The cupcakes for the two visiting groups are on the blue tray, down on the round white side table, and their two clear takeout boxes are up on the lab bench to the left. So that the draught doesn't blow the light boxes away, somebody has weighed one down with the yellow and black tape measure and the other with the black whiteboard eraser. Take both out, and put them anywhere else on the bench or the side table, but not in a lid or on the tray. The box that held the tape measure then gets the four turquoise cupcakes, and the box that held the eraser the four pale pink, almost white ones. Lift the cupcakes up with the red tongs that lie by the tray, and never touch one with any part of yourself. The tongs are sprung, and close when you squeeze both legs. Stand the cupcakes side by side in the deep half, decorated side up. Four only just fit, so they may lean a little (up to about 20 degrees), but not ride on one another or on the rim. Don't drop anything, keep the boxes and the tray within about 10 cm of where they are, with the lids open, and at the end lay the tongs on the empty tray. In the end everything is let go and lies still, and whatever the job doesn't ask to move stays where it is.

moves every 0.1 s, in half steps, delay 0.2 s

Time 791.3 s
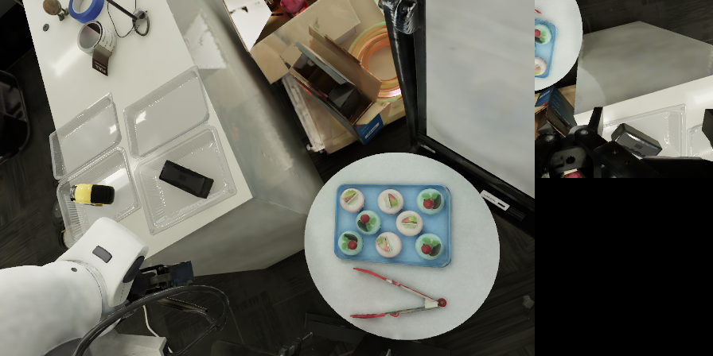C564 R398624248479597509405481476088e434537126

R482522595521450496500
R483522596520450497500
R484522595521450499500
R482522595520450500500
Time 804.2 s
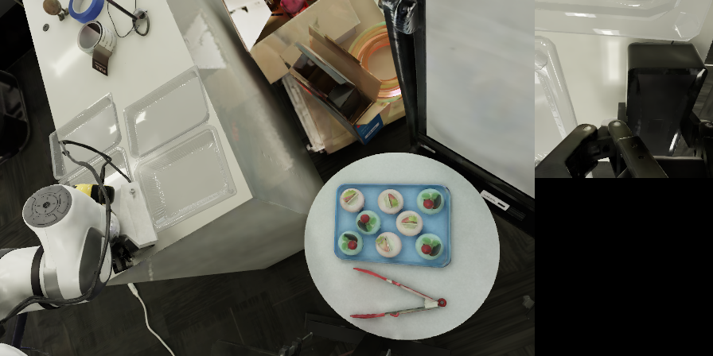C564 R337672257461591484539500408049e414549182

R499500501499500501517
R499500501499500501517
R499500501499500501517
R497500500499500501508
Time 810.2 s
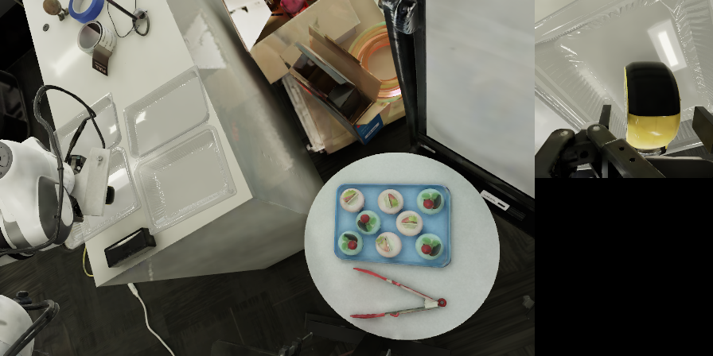C564 R317662289459591503491499400074e405561194

R482518507
R484516507
R484514507
R483514506
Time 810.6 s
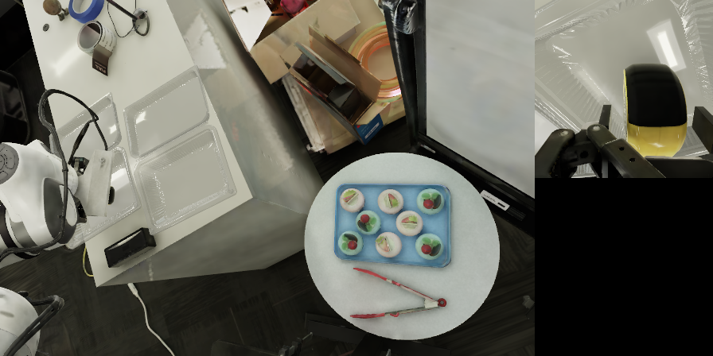C564 R315665289459591502491499400074e404563196

R484510504
R487504504
R489500503
R492496503
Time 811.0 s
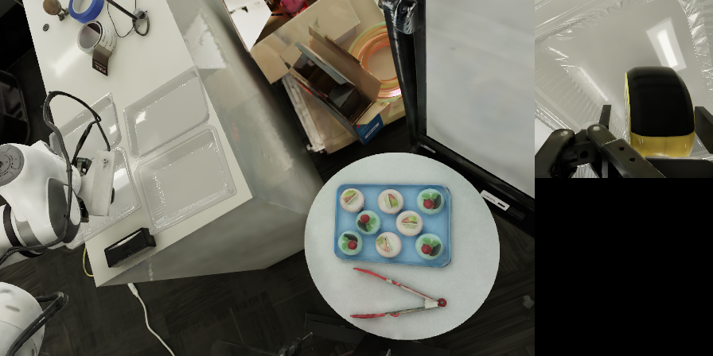C564 R314668290459591502491499400074e403565197

R492496503
R494496503
R494498503
hold
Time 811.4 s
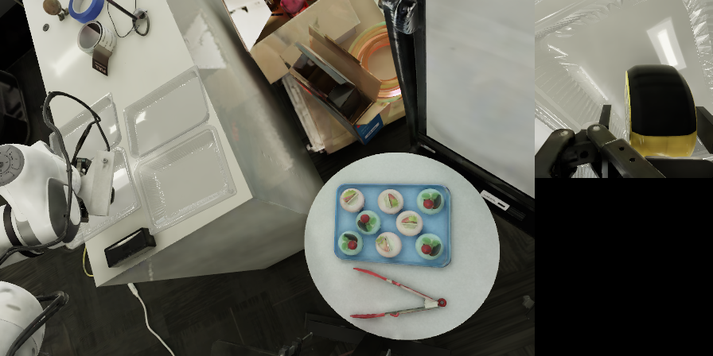C564 R313668290459591502492499400074e403565197

hold
hold
hold
hold
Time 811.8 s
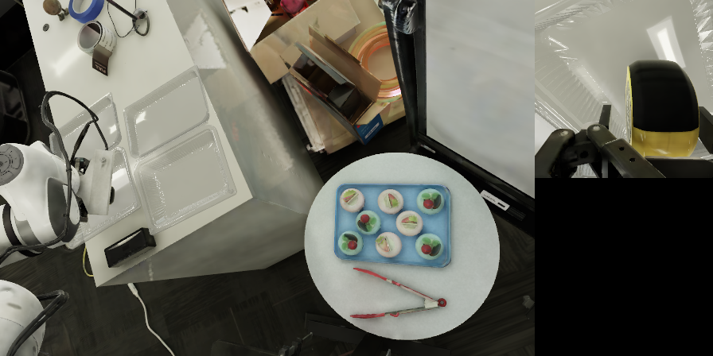C564 R313668290458591502494500400074e403566197

hold
hold
hold
hold
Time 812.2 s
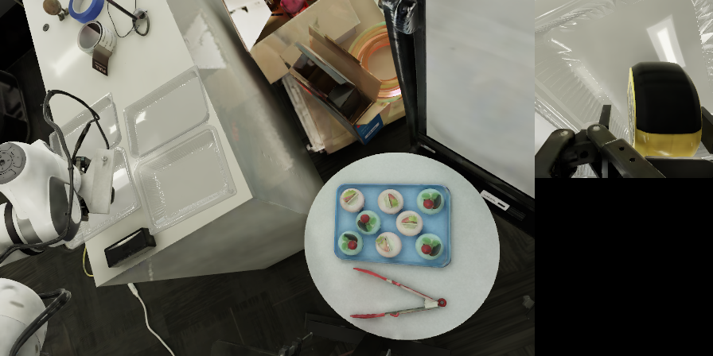C564 R313668290458591502494499400074e403566197

hold
R501500499500500500461
R501500499500500500461
R501500499500500500464
R501500499500500500474
R503500500500502500483
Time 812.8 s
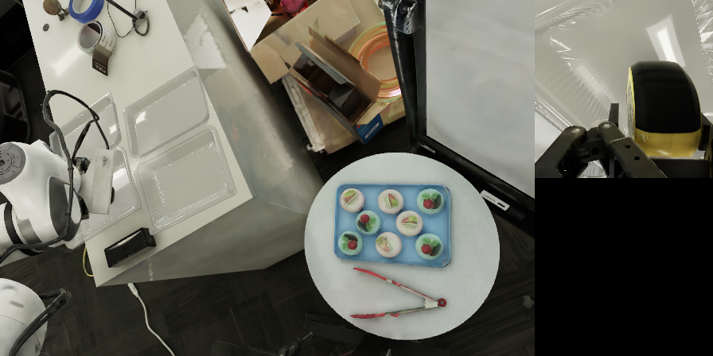C564 R313667290458591502494499400052e403566197

R501500499500502500484
R501500499500502500484
hold
hold
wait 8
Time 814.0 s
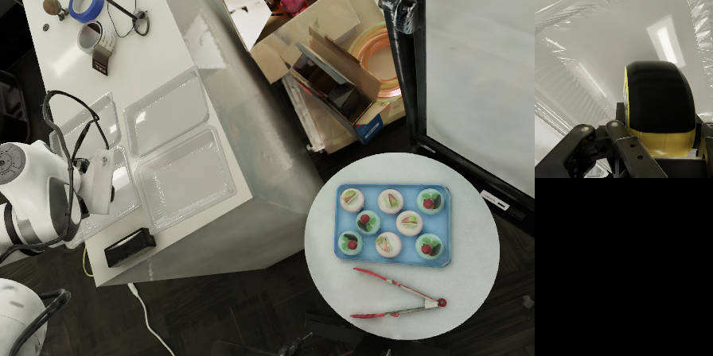C564 R313668290458590502493499400052e403566197

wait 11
R501452499
R501404499
R534382506500510500490
R568372514500522500490
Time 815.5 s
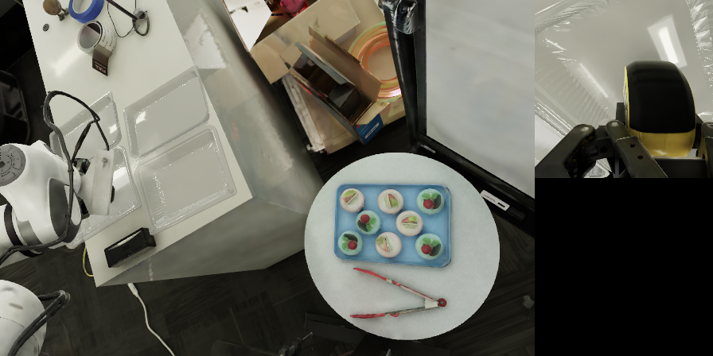C564 R313666290458591503492499400052e404564196

R593404517500530500490
R607440511500532500490
R606468507499534501490
R574482506500526503490
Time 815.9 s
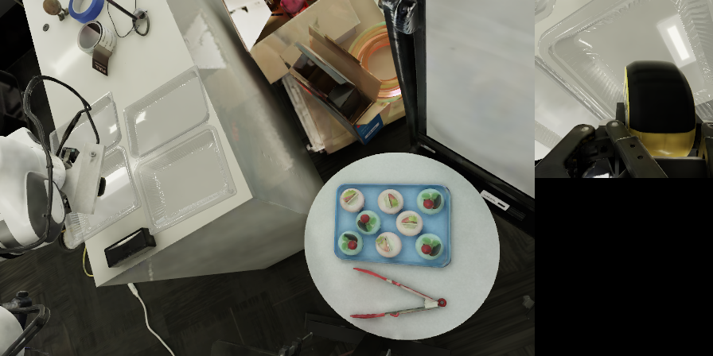C564 R324652293459591509479500402052e408557191

R566484507500526503490
R566480513503528503490
R576476517504530504490
R559474514504524504490
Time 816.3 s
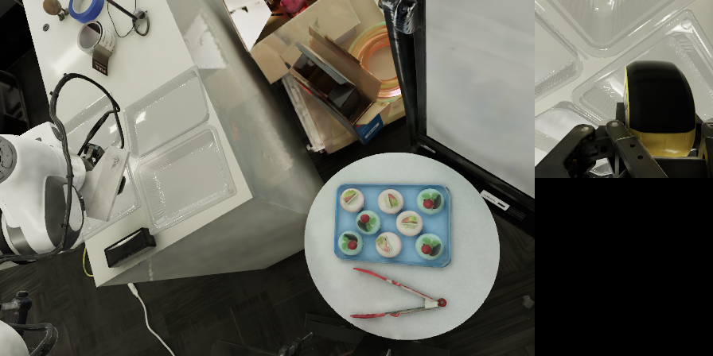C564 R337653294462591513464499407052e413552186

R565472514504524504490
R568472517504526504490
R578474518504530504490
R559474517504524504490
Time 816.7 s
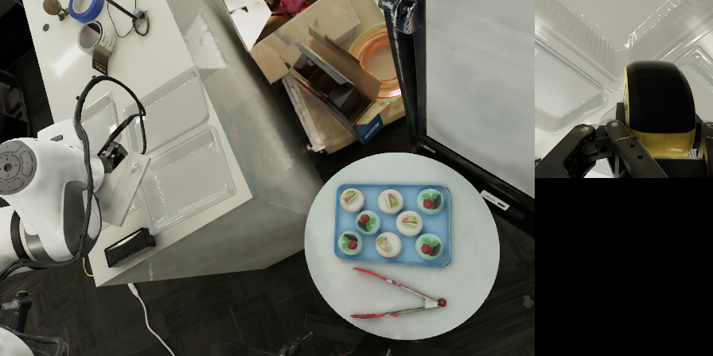C564 R349652296464591519452499413052e416549183

R562474517504524504490
R566474518504528504490
R575474521506530503490
R558474518504524501490
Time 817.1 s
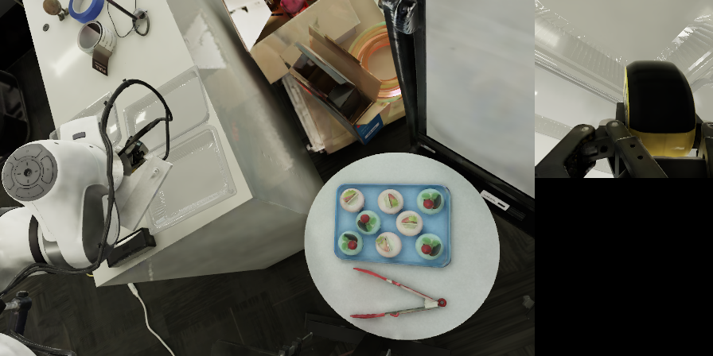C564 R361652298467591524439499421052e418547181

R561472518504524501490
R566472521504526501490
R578474524506528500490
R562474523506522500490
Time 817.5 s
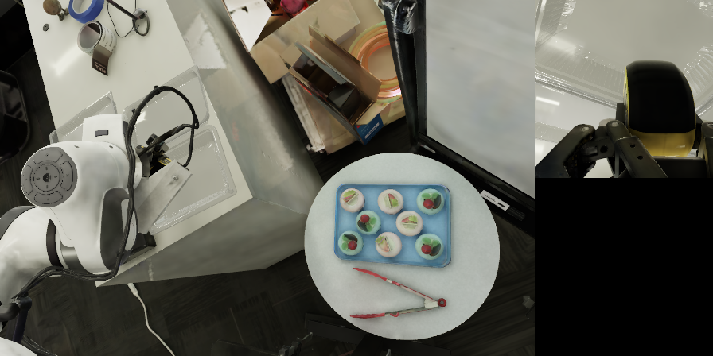C564 R372652300470591528428498431052e421545178

R565476523506522500490
R569474524507524499490
R581474527506528497490
R562476523506522497490
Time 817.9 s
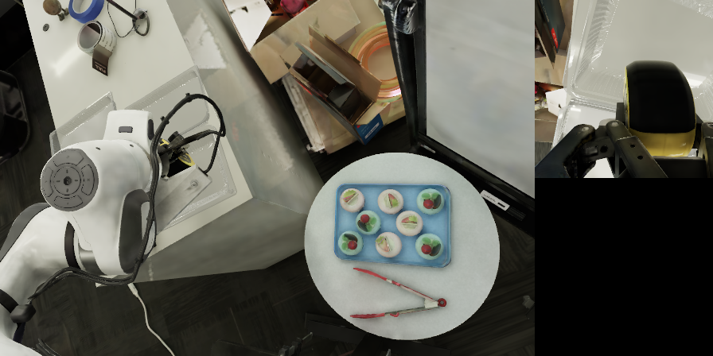C564 R384652302474591532419497442052e423544177

R564474524506522497490
R568474525506524497490
R579474528506528497490
R564474527506520497490
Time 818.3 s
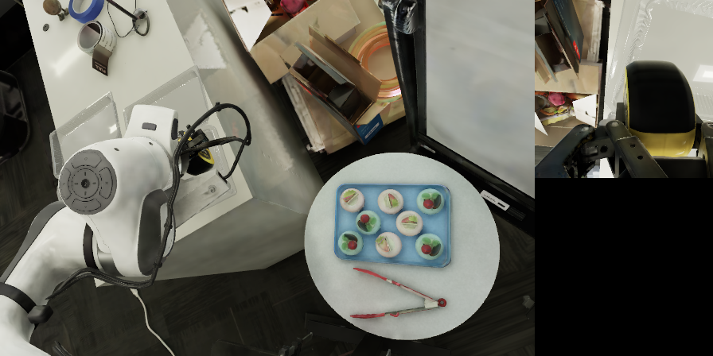C564 R396651303480591536411498454052e425544176

R566476527506522497490
R571476528506524497490
R581476530506528497490
R562476525506520497490
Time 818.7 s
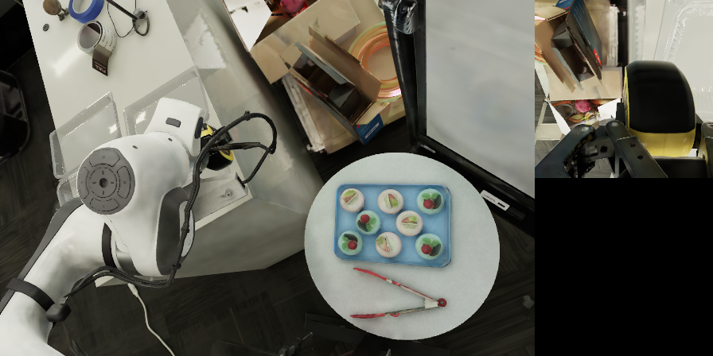C564 R408651305485591538405498467052e426543176

R565478525506522497490
R569482524506526497490
R579484525506530497490
R586490521506532497490
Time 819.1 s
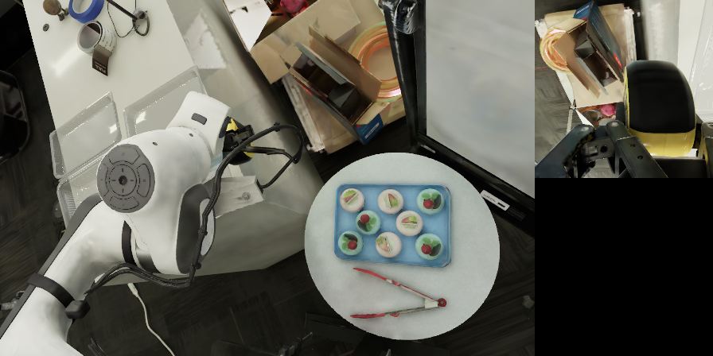C564 R419651307491591540402498482052e428543176

R588496520506532497490
R581500518506530497490
R557498520504520496490
R545500520504516496490
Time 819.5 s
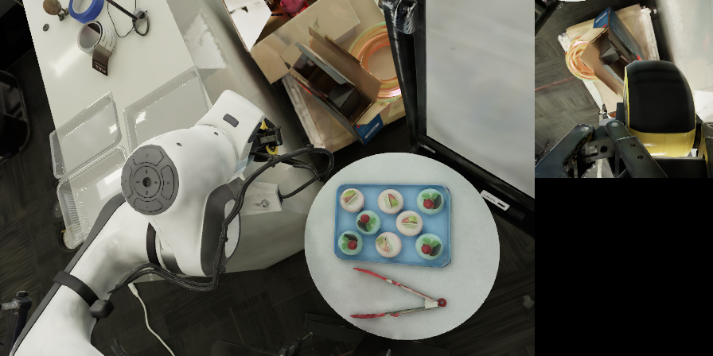C564 R433653306498591541400498501052e429543176

R535500521506514494490
R533502521506512494490
R528502523506510494490
R524500524506508494490
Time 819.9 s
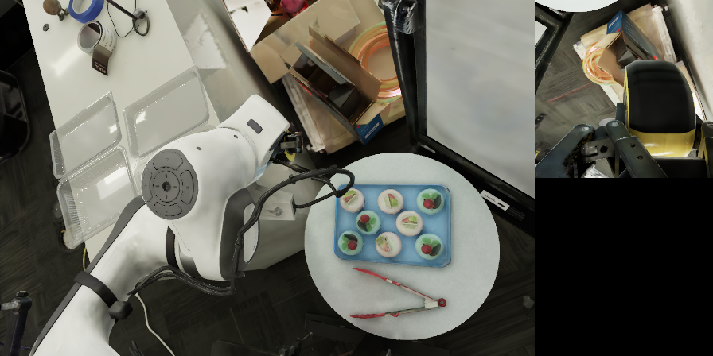C564 R440655305503591540401498511052e430543176

R520496525506506494490
R516494527506504494490
R514494525506502494490
R513494527504502496490
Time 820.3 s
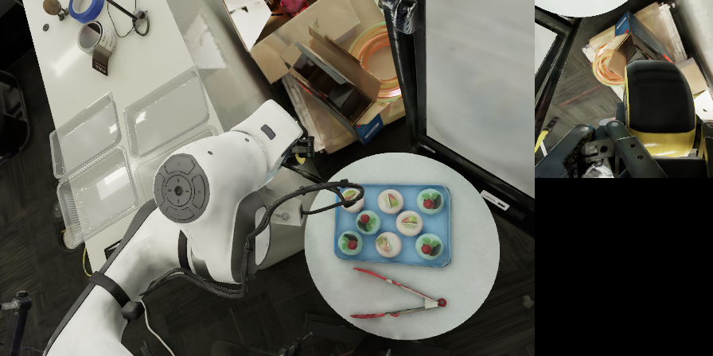C564 R445656304505591540402498517052e430544177

R511494525504502496490
R506492528506500494490
R501490527506498494490
R497488528504496493490
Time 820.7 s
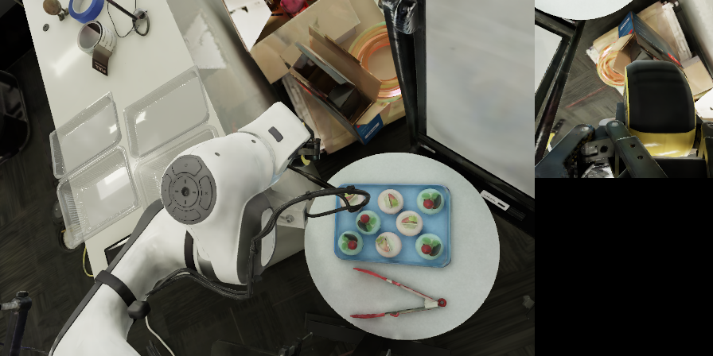C564 R447657304506591540402497521052e430544177

R497488528504496493490
R496486530504496493490
R496486530504494496490
R497488528504496496490
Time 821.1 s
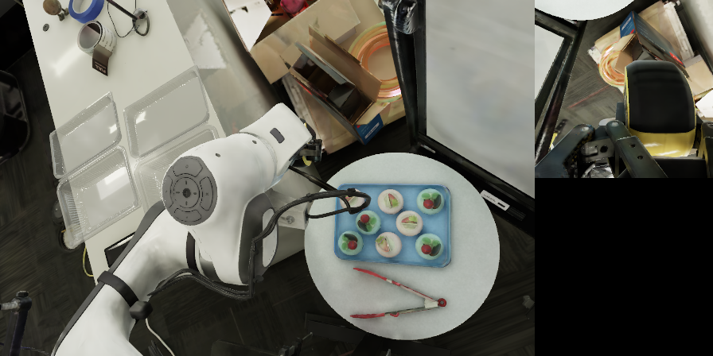C564 R447657304507591540402498521052e430544178

R499490524
R499496518
R499500510
R499502504
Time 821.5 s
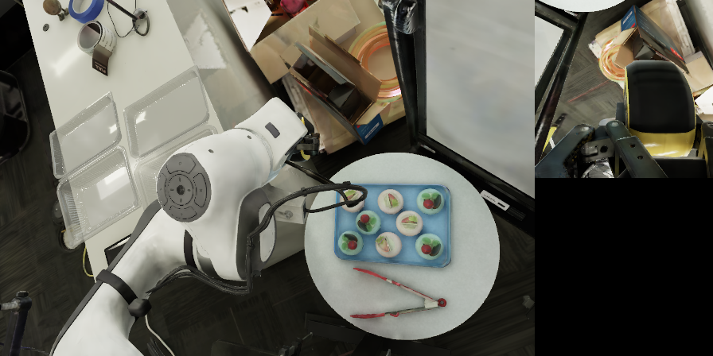C564 R447656307508590542402500519052e430544178

hold
hold
hold
hold
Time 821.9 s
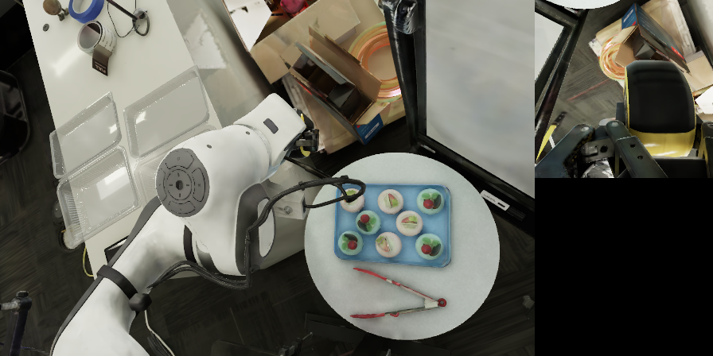C564 R447656308508590542402500519052e430545179

hold
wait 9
R523514489500512500490
R548530480500522500490
R566542473500530500490
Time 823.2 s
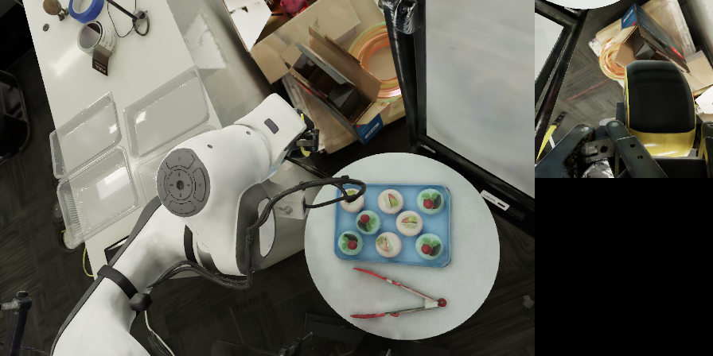C564 R447656308508590542402499520052e430545179

R578556465499534499490
R578566462499534499490
R572570462499536496490
R550554473499526496490
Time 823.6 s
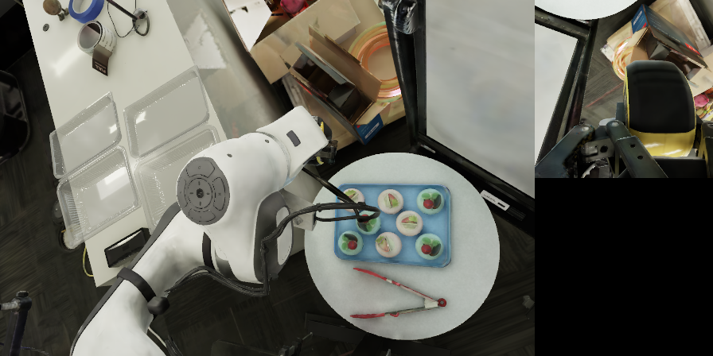C564 R457662303514591540407498536052e430545180

R545554475499524496490
R548556472500526497490
R559562466501530496490
R551552472501524496490
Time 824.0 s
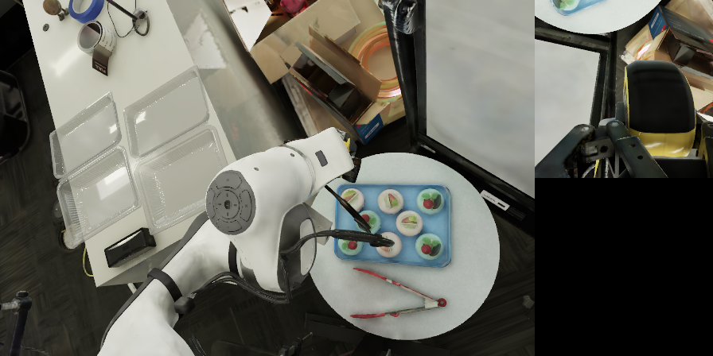C564 R465670298519591537413498549052e430547184

R552556470500526494490
R555556470499528496490
R562562466500532497490
R552550473501526496490
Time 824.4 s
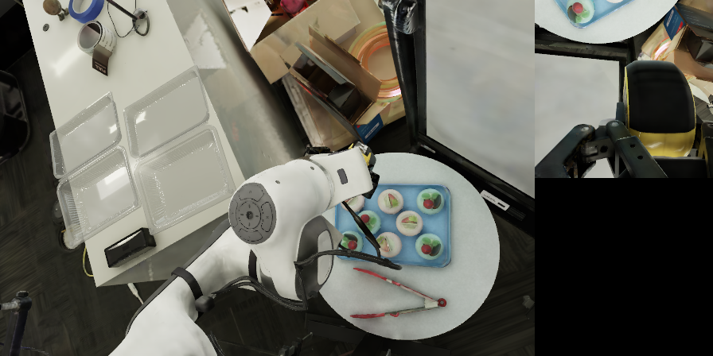C564 R472678293524591534421499561052e428550188

R555552470501528496490
R559554469501530496490
R566560465500534497490
R557548472500526494490
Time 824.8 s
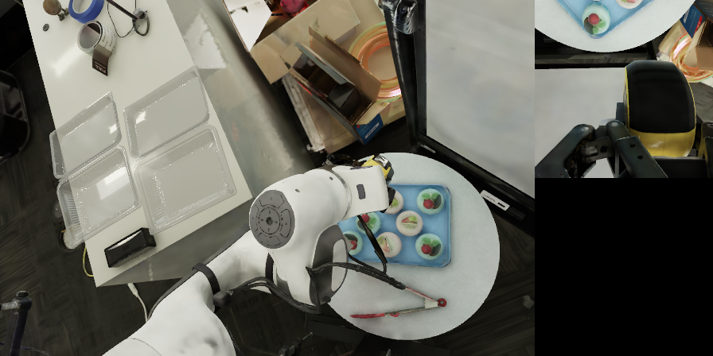C564 R479685288529591530430498572052e427553192

R561550470500526494490
R565554469500528494490
R575560465501534496490
R564548473501526496490
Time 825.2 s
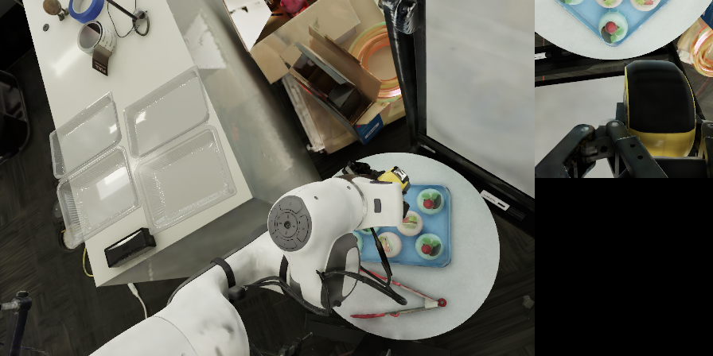C564 R486693283533591525441499581052e426558197

R566550476500526494490
R566554476501528496490
R571560475501532496490
R559550483501526496490
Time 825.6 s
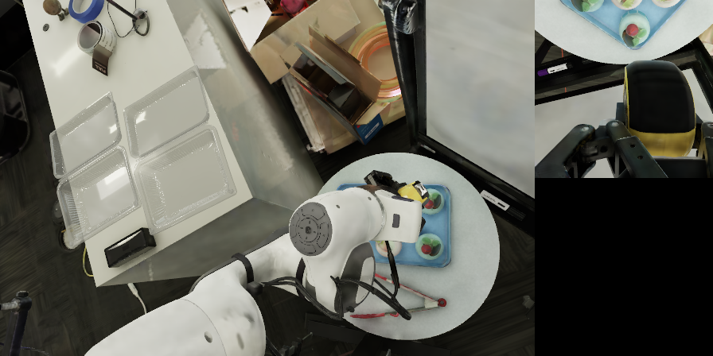C564 R494700277536591520453499588052e426562202

R562554480501526496490
R565556480501530496490
R572562473500532497490
R561552482500526497490
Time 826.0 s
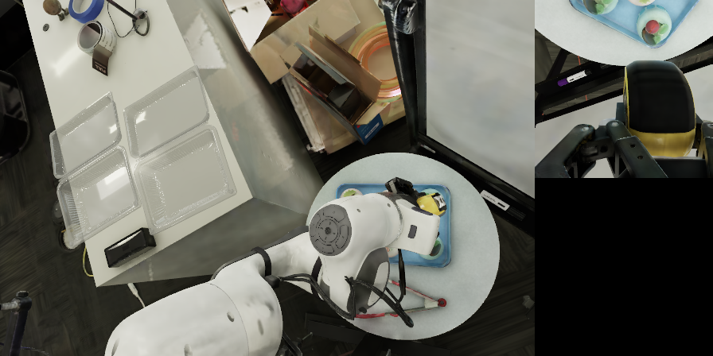C564 R502708272539591514467499594052e427568207

R564556479500526497490
R565558477500530497490
R571564472500532497490
R559552477499526499490
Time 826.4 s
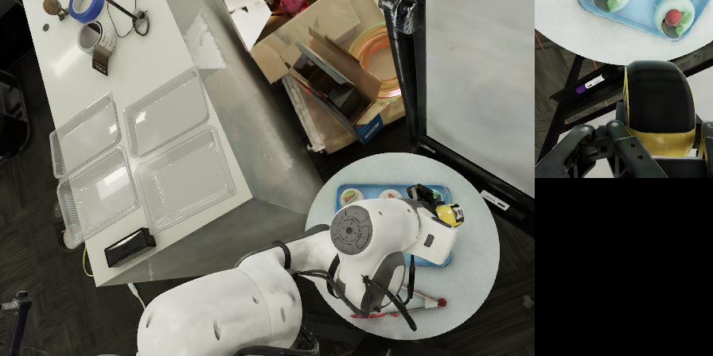C564 R510715268541591509480499598052e430574211

R559558475497526497490
R561564473499528499490
R565570469497532500490
R555560476497526500490
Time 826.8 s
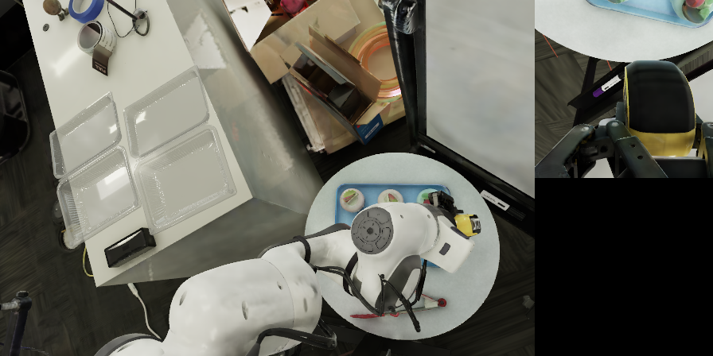C564 R517723263542590504494498600052e433582215

R550570479497522500490
R542580483497518500490
R540592483497518500490
R533578487496514499490
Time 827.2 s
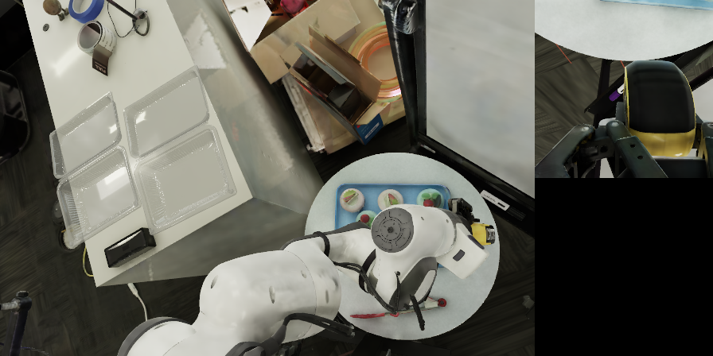C564 R524731259542591499506498600052e437590219

R528584492496510499490
R520590497496506499490
R517596500
R517584500
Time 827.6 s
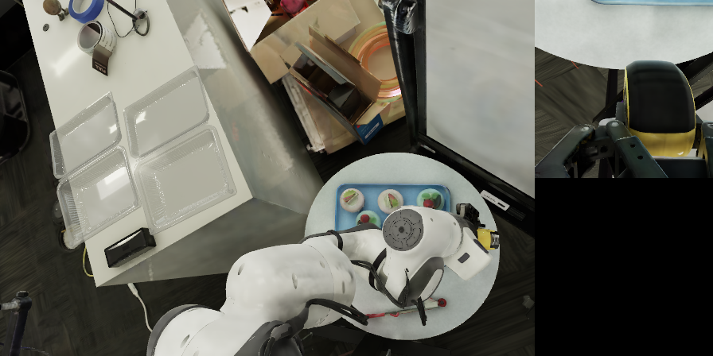C564 R526743258542591496511499599052e439599221

R518576499
R518566499
R517558500
R517552500
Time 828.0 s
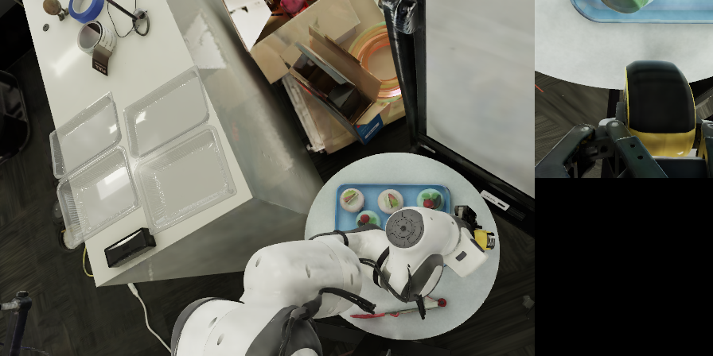C564 R526754258542591495512500599052e441609223

R517544500
R517538497
R517532497
R516530496
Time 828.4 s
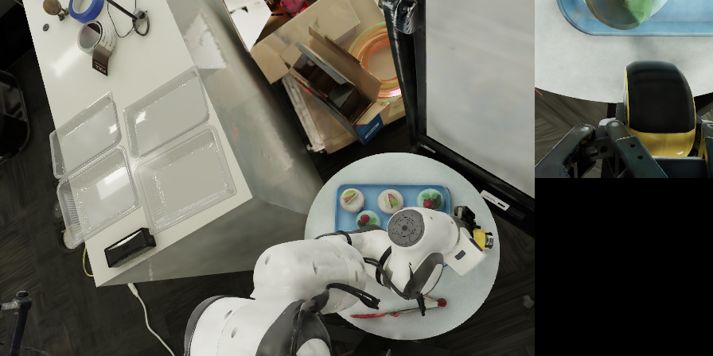C564 R526760258542591495512500599052e442614223

R516528496
R514528494
R514524494
R514518494
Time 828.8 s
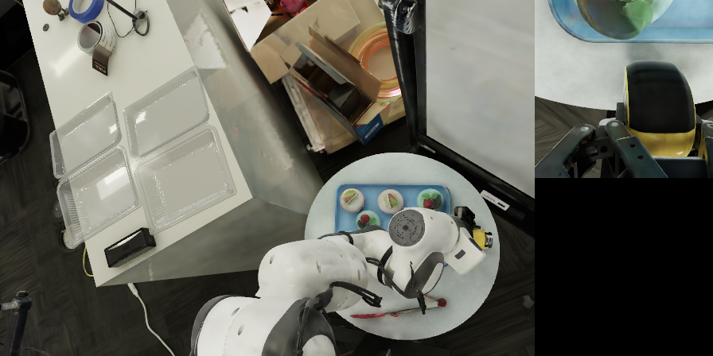C564 R526763258542591495512500599052e442617223

R514514494
R514510494
R514508494
R511506494
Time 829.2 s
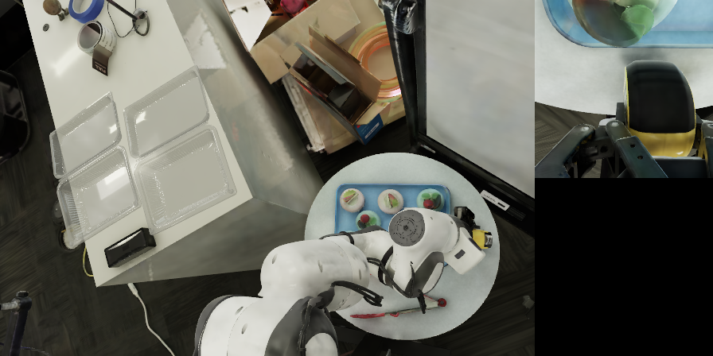C564 R527764258542591495513499599052e443619223

R510504496
R508500497
R507498499
R504496499
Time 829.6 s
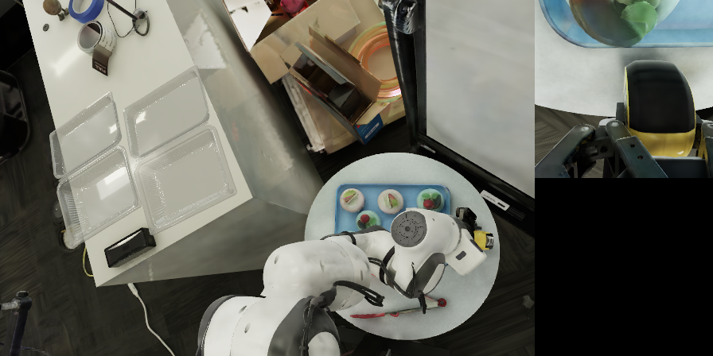C564 R528766258542591495514499599052e443620223

R501496499
hold
hold
hold
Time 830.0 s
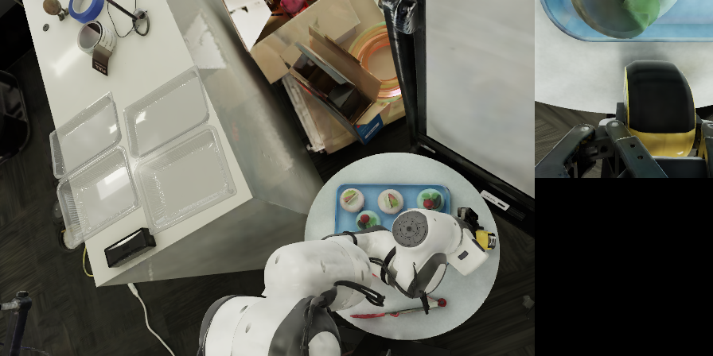C564 R529765258543590495512500599052e443621223

hold
hold
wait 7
R500498497500502500517
R499498499500502500517
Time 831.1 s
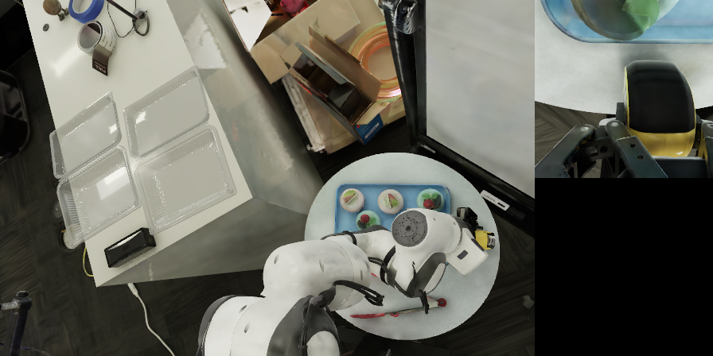C564 R528765258543590495512500599052e443621223

R499498499500502500517
R496502499501502501509
R493504496
R493506496
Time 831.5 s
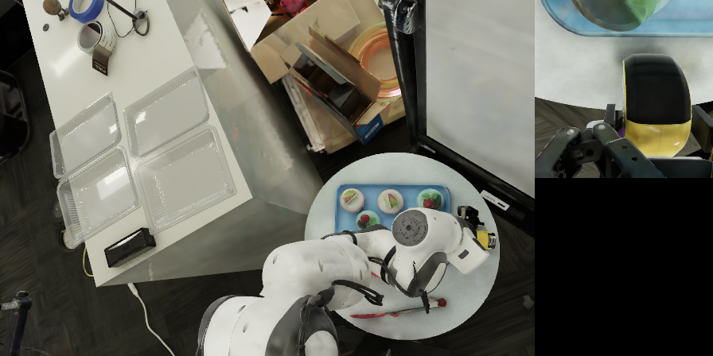C564 R529764258543590495512500599069e442621223

R493506496
R493504499
R494504500
R496502501
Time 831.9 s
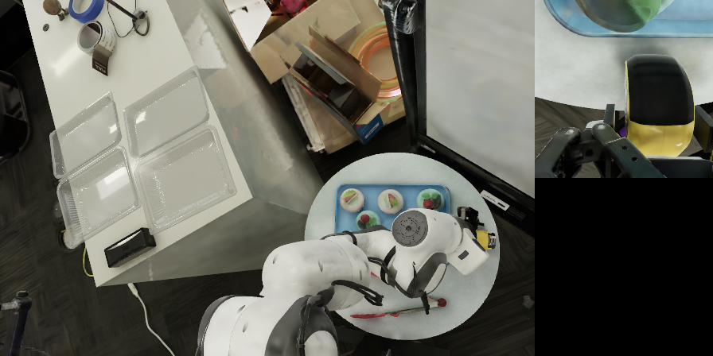C564 R529765257543590494512500599069e442621223

hold
hold
hold
hold
